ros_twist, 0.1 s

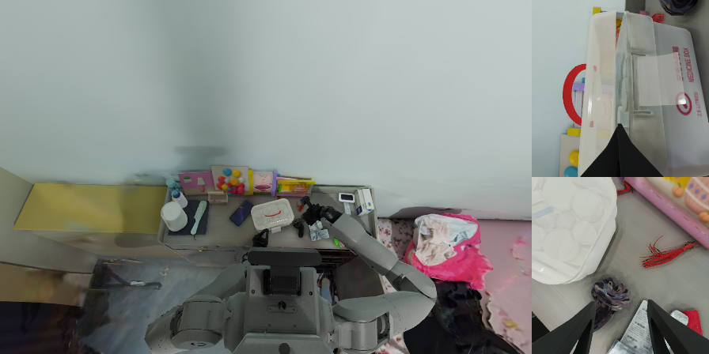R 489 -164 128, 31 39 -87, 69 -72 -8, 46. L 398 40 107, 90 -41 -12, -15 -5 -99, 0. Camera 38 44 1426, 46 1 -89, 3 -100 1

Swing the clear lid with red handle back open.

right_twist: {linear: {x: -0.030, y: -0.067, z: -0.062}, angular: {x: -0.31, y: 0.47, z: -0.49}}
right_gripper: {position: 0.062}
left_twist: {linear: {x: 0.029, y: 0.007, z: 0.081}, angular: {x: 0.00, y: 0.00, z: 0.00}}
left_gripper: {position: 0.000}
